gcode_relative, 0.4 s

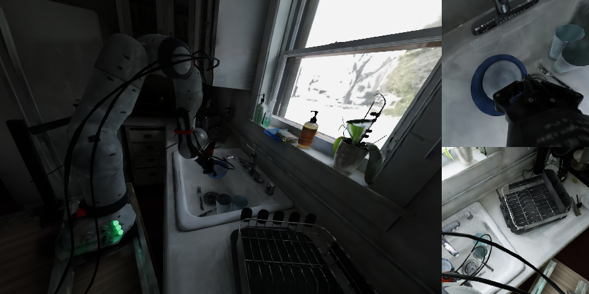R 521 88 -25, 56 -36 -75, -69 -71 -17, 4. Camera 46 -508 528, 58 69 -43, 80 -59 12

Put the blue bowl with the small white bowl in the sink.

G91 G1 X5.1 Y-1.5 Z-44.7 A-0.2 B0.1 C0.7 S0.0
